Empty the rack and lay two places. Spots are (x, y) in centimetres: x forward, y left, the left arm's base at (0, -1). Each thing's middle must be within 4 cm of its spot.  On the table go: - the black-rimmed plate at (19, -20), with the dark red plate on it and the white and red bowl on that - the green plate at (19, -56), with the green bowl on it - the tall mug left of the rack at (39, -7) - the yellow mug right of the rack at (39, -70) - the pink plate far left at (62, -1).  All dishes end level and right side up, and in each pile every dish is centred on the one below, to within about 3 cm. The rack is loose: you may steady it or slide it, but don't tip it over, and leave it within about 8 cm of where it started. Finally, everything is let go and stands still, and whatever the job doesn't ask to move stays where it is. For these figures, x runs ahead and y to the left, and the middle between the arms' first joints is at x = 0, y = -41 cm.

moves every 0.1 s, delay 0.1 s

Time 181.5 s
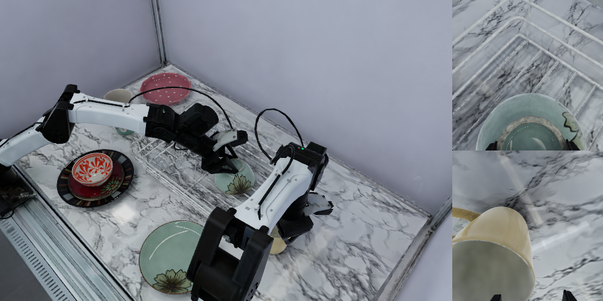C547 R534686357499600501530502405042 L508694415575567500499500400049

L497500501500500501460
L497497500
L497493501
L496484500499500499490
L496475500
R498498501501500500500 L494465498496499496490
R495496503503500501500 L493454496493499494490
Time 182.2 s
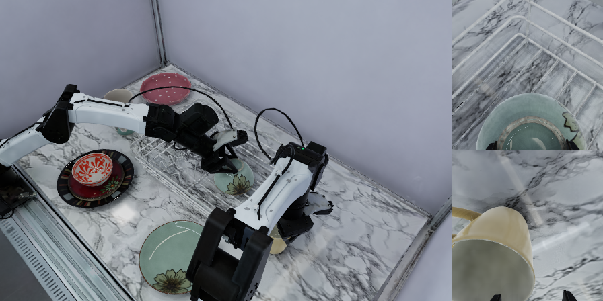C547 R534686357500600502530502405042 L507694415574567500499500400049

R488490506507500502500 L490445492486497491490
R481484509510500503500 L488435489481496488490
R472479513514499505500 L487428487476494485490
R465478517517499507500 L490421487473493481490
R472487515513499506500 L498425491479495480490
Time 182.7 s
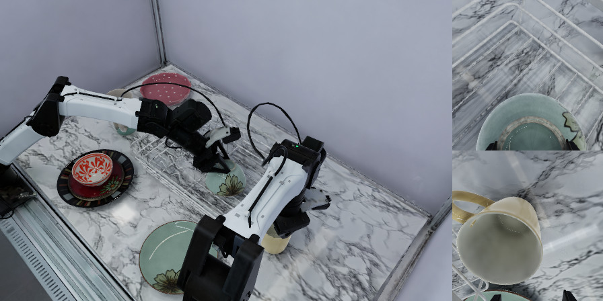C547 R530679357499599511531510405042 L501691412572569493504485401049

R471488516513499507500 L497422492478494479490
R470488518514499508500 L495420492477494478490
R464485519517499509500 L485422491473493479490
R471488516514499507500 L491426493479495480490
R470485518515499507500 L490421493478495479490
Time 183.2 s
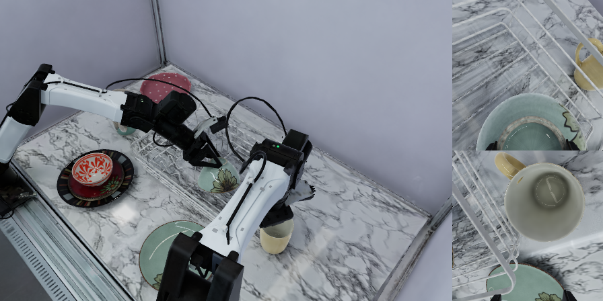C547 R519672361494596526532527409042 L495683409577562483512461409049

R481493516511500506500 L498427495484496480490
R474493517512499508500 L487431495481496481490
R469488518515499509500 L481430494478495481490
R462482519518498509500 L471429494474494481490
R470484517515498508500 L480429496479495481490
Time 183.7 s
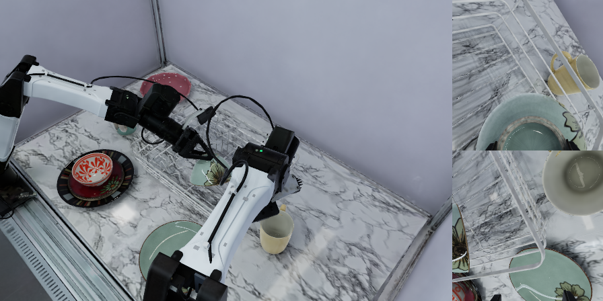C547 R511666363489591539531541414042 L489676408581554478516442420049

R470483519516498508500 L481425496478495479490
R469485521516498509500 L477426496476495478490
R461485521517497510500 L466433496473494480490
R457478522520497511500 L460433496471494480490
R457474524521497511500 L460429496471494479490
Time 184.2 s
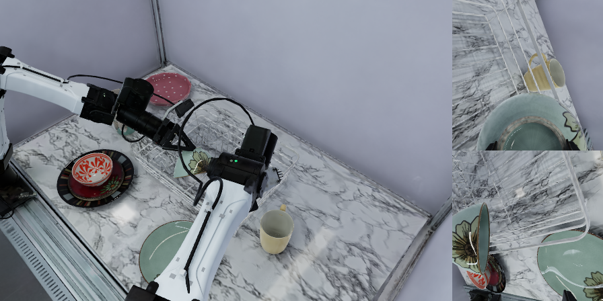C547 R499659366482582554531557424042 L477669407586543473520423440049

R470481521516498509500 L473433496478496479490
R470482523516498509500 L472437497478496479490
R468482524516497510500 L468442497477496480490
R472488520513497508500 L471452498481497483490
R469481521515496509500 L466450498479497482490
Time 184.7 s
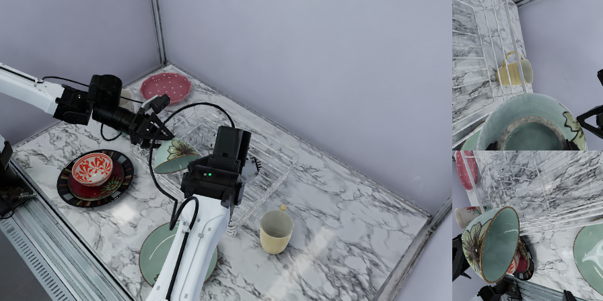C547 R486651370475569567527572436042 L465661406591529471518409464049

R468477523517497509500 L465445499478496479490
R472482521514497508500 L468451499482496481490
R468479522515496508500 L469451499482497481490
R467476523516496509500 L472450499483496481490
R472481521514497508500 L475457500486497482490
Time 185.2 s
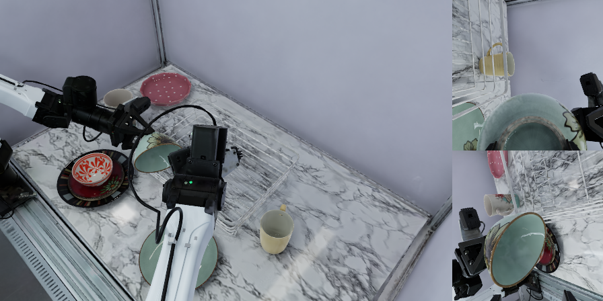C547 R476644374468557576524582448042 L454657405594518471514402485049

R471480521514497508500 L478461500488497484490
R474479522514498507500 L484461500491497484490
R474479522513497507500 L486464500493497485490
R481484519511498505500 L488466500495498486490
R486487518509499505500 L490465500497498486490
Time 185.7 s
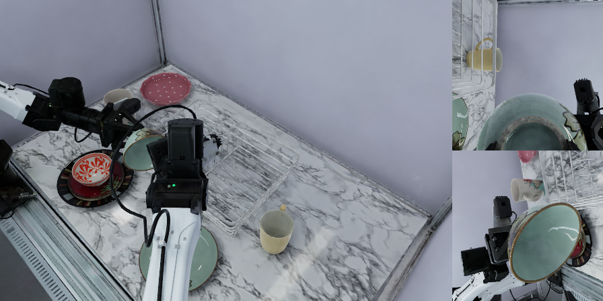C547 R465637378460544580520590460042 L449655405595512472511401497049

R488490518508500504500 L491466500498499486490
R487492517508499504500 L491468499499499487490
R487494517507499503500 L491469499499499487490
R489496517506499503500 L491469498499499487490
R491499516505500503500 L493470500499499488490
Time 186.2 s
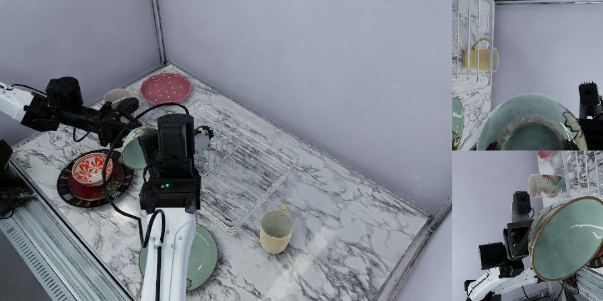C547 R461632380458537583517593467042 L448653405596509473509400499049

R491500516504500502500 L497475500500499490490
R491500516504500502500 L499484500500499493490
R490501517504499502500 L501493500500500496490
R493501516504499502500 L501498499
R495501515504499502500 L501501499
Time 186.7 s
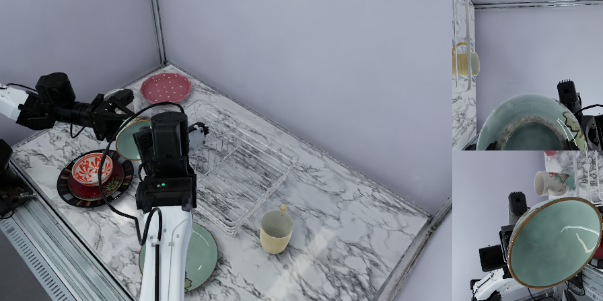C547 R459631382457534584516594470042 L447645406597499474499400499049

R496501513503500501500 L501504499
R496502512503500501500 L501505499
R496503511 L501505499
R496503511 L501505499
R496503510 L501505499
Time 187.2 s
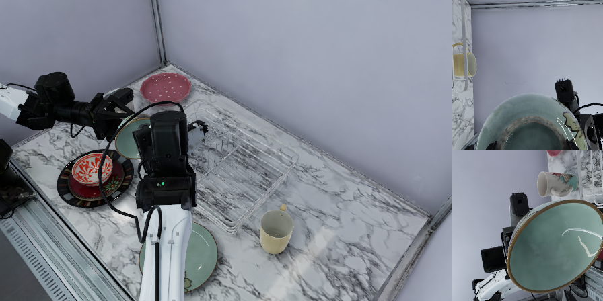C547 R458630383457532584515595471042 L447645406597498474498400499049

R498503507 L501505499
R499501504 L501505499
L501505499
L501505500
L501504500
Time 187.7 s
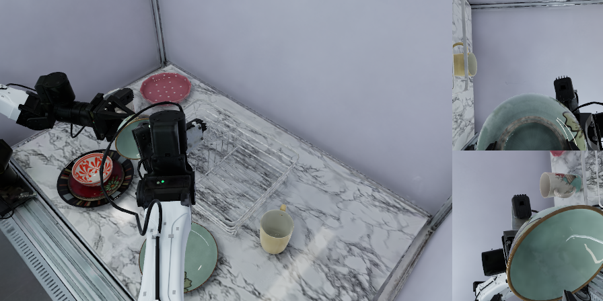C547 R458631385457531585514595473042 L447645405596498474498400499049

L500503500
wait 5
R499501500
R497501502
R494500505499501500500
R492499507499502500500
R491499512
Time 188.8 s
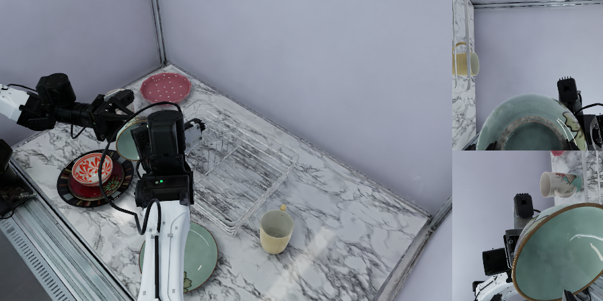C547 R456632386457531585515595472042 L447646405597499474499400500049

R492495516501503501500
R493492518503503501500
R494488518504503501500
R495485516505502501500
R495483514506501501500 L500498499
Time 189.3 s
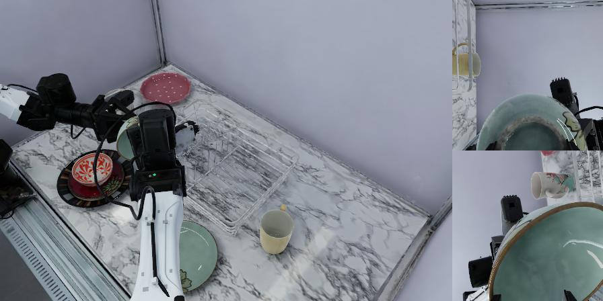C547 R453637390459535584514594468042 L447647406597500475500400500049

R495485513505500501500 L500497498
R497485512505501501500 L500497499
R497484512505501501500 L500497499
R496484512506501501500 L500497500
R497483509505500501500 L500497500
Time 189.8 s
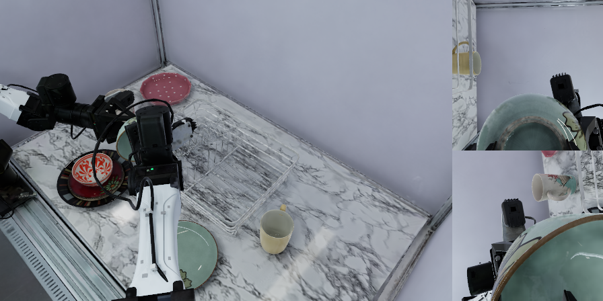C547 R452638394459535584514594468042 L447647405597500474500400500049

R498482507506500501500 L500497500
R500481505506500501500 L501497501
R500481504505500501500 L500497501
R500482504505500501500 L500497501
R500483504505500501500 L500497501
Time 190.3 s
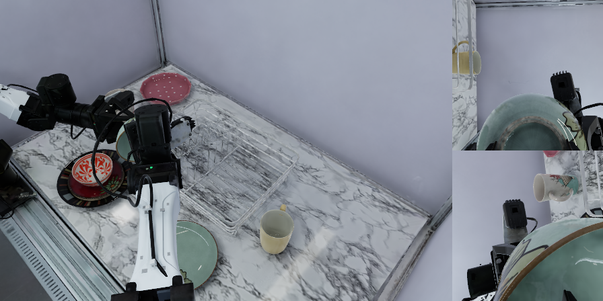C547 R451638395459534585514594469042 L447647405596500474500400500049

R500485503504500501500 L500497501
R500491502 L500497501
R500496501 L501497501
L500497501
L500497500
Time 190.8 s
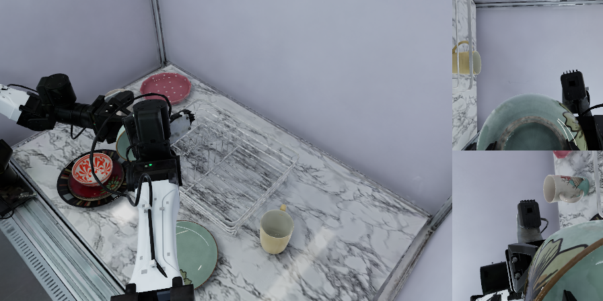C547 R451633396459530586513595473042 L447647405596500474500400500049

L500497500
L500497500
L500497501
R500500500500500500460 L500497500
R500500500500500500460 L500497500
R500500500500500500476 L500498500
L500498500
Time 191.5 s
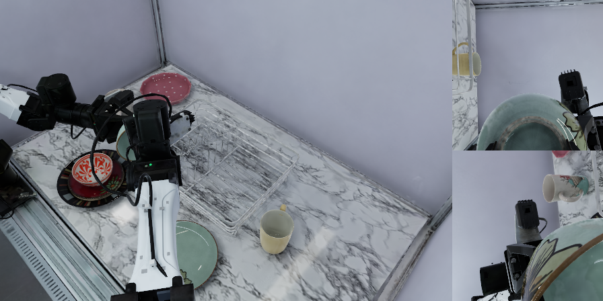C547 R451634396459531586512595472002 L447647405597500474499400499049

hold
hold
L500498499
L500498499
L500498500
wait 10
L500498499499500500522
L500498499499500500522
L500498500499500500521
L500506500
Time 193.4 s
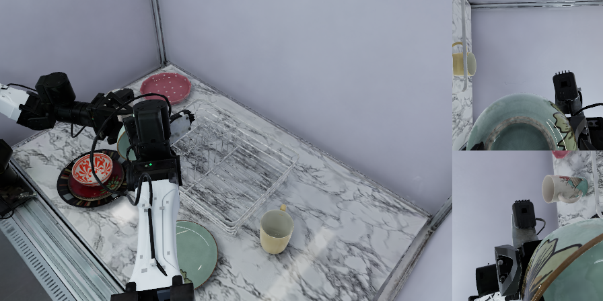C547 R451634396459531586514595473002 L447645406597498474498400501069

L500506499
L500506499503500501500
L500506499
L499506500
L498506501
L492506505
L487506510
R501502498499500500499 L479506516504500502500
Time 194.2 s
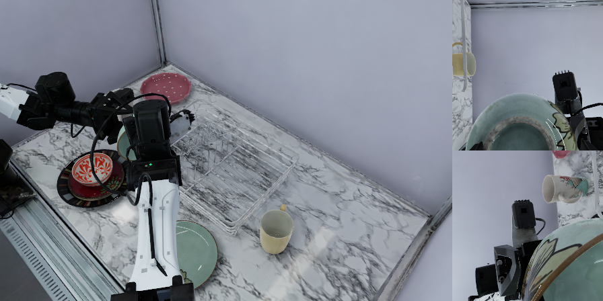C547 R451634396459531586514595473002 L447644406597497474498400501070

R501505496498499498499 L473508521506499503500
R503516491494498493499 L472512525512497505500
R504524487491496489499 L473518526517496508500
R505530482489493484499 L477534524521495514500
R505533478488491480499 L481545523524494519500
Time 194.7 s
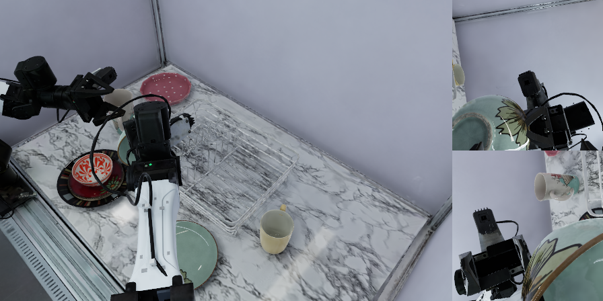C547 R451637395459535584516594469002 L437634412596490475487401491071

R504535474487489478499 L482548523525494521500
R504534473487488477499 L482545523526493521500
R503532473487488476499 L481538524527493520500
R502532473486487476499 L481531524528493519500
R502534473485488476499 L479528526528492519500
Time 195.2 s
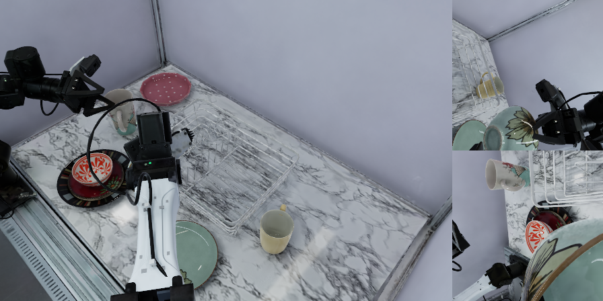C547 R452651386462560571541579455002 L429636420598505482497409458071

R500536472484487476499 L479530527527492520500
R499536470483487476499 L478531527527491521500
R501535470483487476499 L477531528526490521500
R502534470483487476499 L476531529526490521500
R504533470483487476499 L475529530526490521500
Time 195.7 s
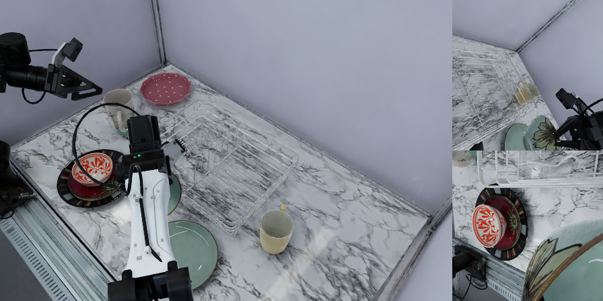C547 R451663379471580553565557450002 L421634426598516494507429430071

R506533470482487476499 L474528531527490521500
R507533470482487475499 L474527530526490521500
R509532470481487475499 L473527529526490521500
R510531469480487475499 L473525529526490521500
R512530470480487476499 L473524530526490521500
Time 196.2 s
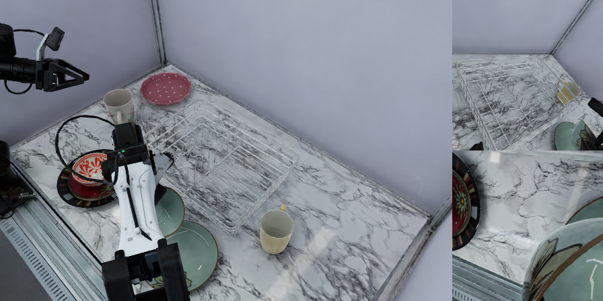C547 R450674372485592536581532451002 L413633434597524509519454413071

R515529469479487475499 L472523530526490521500
R517528469479487475499 L474524528523490521500
R519527469478486475499 L476524526520491520500
R522526469477486475499 L482524522515492518500
R524524469477486475499 L485524519511493516500
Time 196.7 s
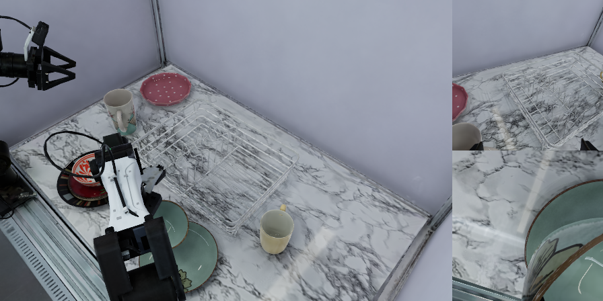C547 R451687367504599515592502461002 L404631442592528527531489406071

R525523470478488476499 L490525514505494514500
R524522471480489478499 L493524511501495512500
R522513474484491483499 L495524510499495511500
R520510477487493486499 L495523509498495510500
R519509477488495488499 L496523509497495510500
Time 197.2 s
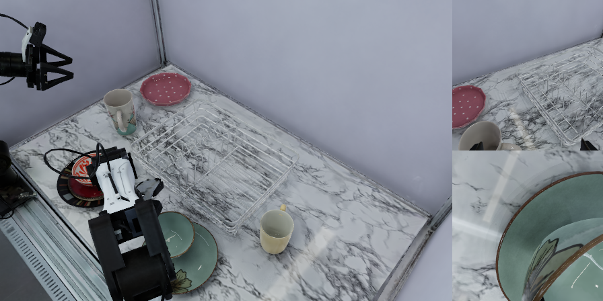C547 R453697364520598502594482472002 L402631443590529532534499406071

R518512477488495488499 L496523509497496510500
R517513477488496489499 L497522508497496509500
R517513477489496489499 L497516505497497507500
R516511477490496490499 L499512502498499505500
R516511478490496490499 L500507500
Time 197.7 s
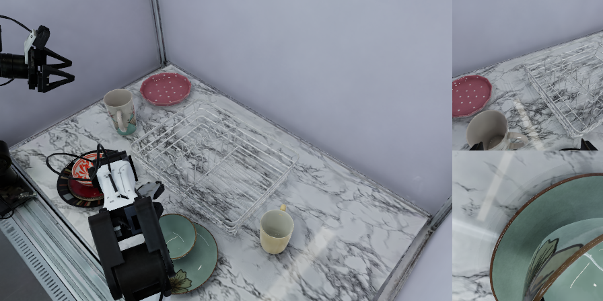C547 R454700364522598501594479474002 L400635446587535535537500407071

R515511478490497491499
R515510479490497491499
R515510478490497491499 L501498500
R515509477490497491499 L501498500
R515509477490497491499 L501498500
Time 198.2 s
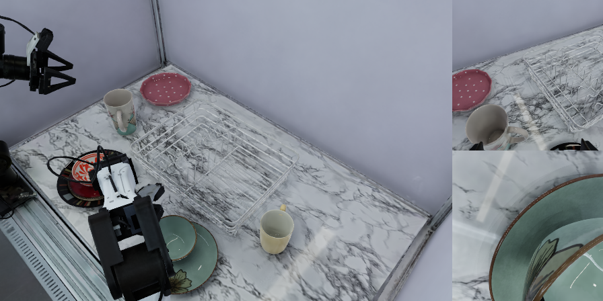C547 R454701364523597501594478474002 L400637446586538535538500407071

R516508478490497491499 L501498500
R516508478490498492499 L500498500
R516508478490498492499 L500498500
R514507479490498493499 L501498500
R512507479490499494499
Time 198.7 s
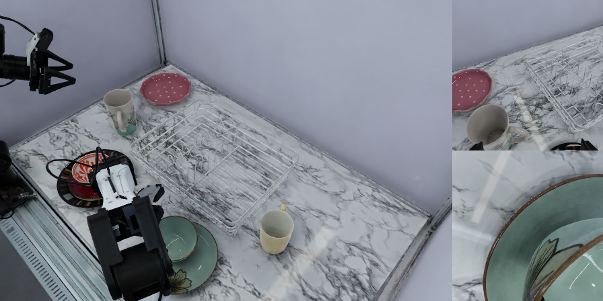C547 R455702363526597501594475476002 L400637446586538535538500407071

R510506481491499496499
R508505482491500496499 L501498500
R508505483491500497499 L500498500
R507505483492500497499 L501498500
R507504483492500497499
R506504483492500497499
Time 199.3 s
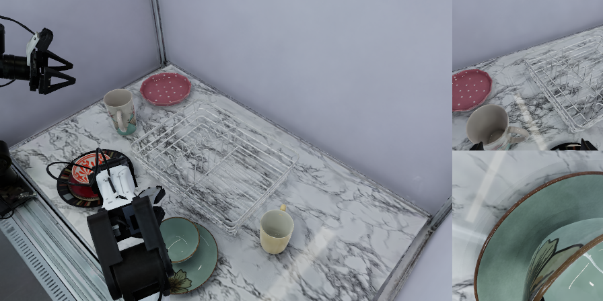C547 R457703362528596500593472477002 L400637446586538535538500407071

R504503486493500498498
R502502489494500499498
R501502492496500500499
R500501494497501501499
R499501496
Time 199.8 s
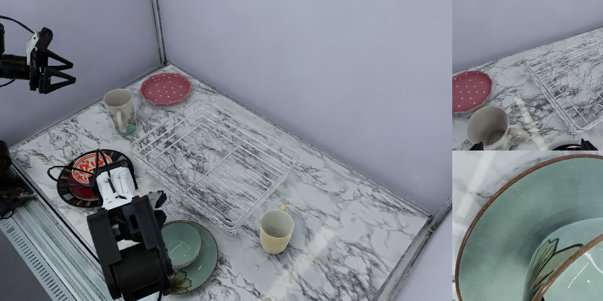C547 R458703359531595496593469479002 L400636446586537535538501407071

R499501496
R499501496
R499500497
R499500497
R499500498
hold
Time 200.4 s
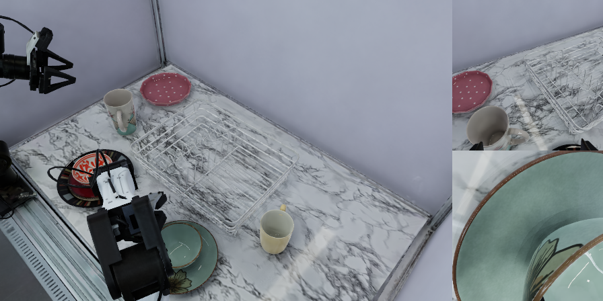C547 R458703358531595494593468480002 L400636446586537535538501407071

hold
R499500499500500500540
R499500499500500500540
R500500501500500500530
R500497506
R500497507503500500500
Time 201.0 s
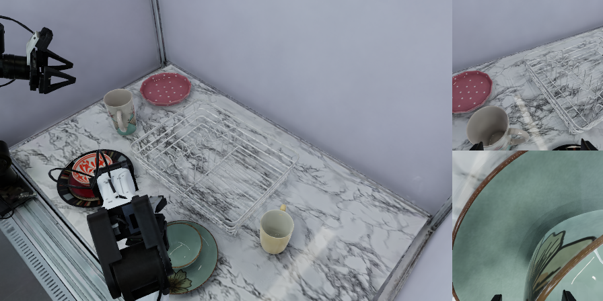C547 R458704356530595491593469480041 L400636446586537535538501407071

R500496507504500500500
R500497507503500500500
R499493507503500500500
R498490507503500500500
R496482507504499500500
R496476505503499499500
R500468505506498500500
R505462506509498500500
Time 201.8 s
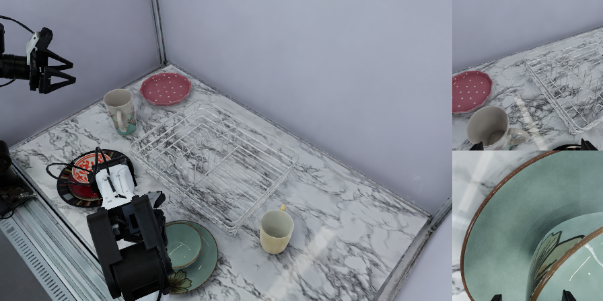C547 R457702358529595492593470480041 L400636446586537535538501407071

R514459506515495502500
R522454509520493503500
R529455510525491504500
R535460514527490504500
R535465516528489504500
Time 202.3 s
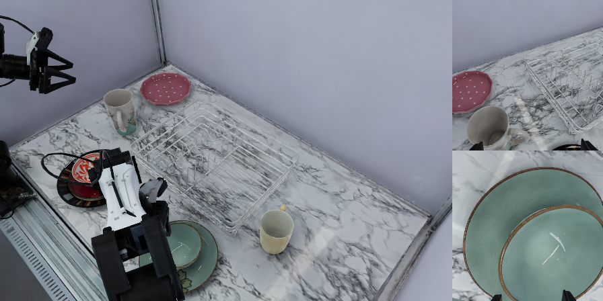C547 R462688358524597510595478479041 L400636446586537535538501407071

R533467518529488503500
R530465519530487503500
R528464519531486503500
R526462517531486504500
R523462515531486505500
